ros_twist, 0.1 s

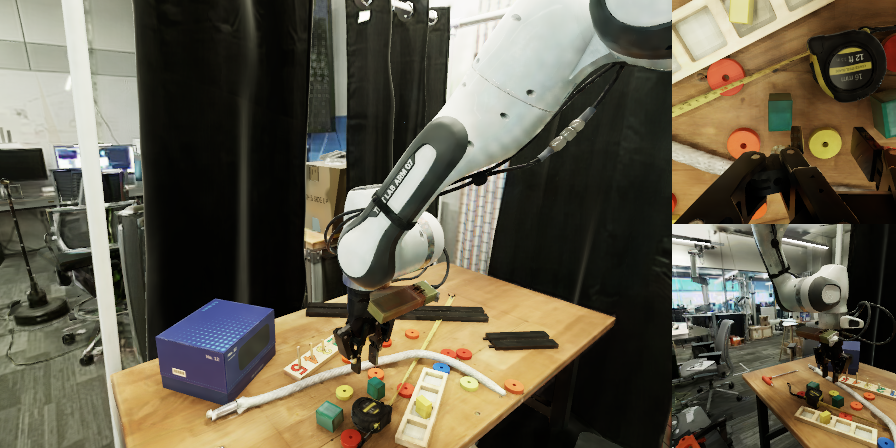R 531 -11 92, 0 2 -100, 12 99 1, 36. Camera 123 463 531, 69 -68 -25, -70 -71 -1

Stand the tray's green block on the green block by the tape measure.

twist: {linear: {x: -0.003, y: -0.028, z: -0.008}, angular: {x: 0.00, y: 0.02, z: 0.00}}
gripper: {position: 0.060}
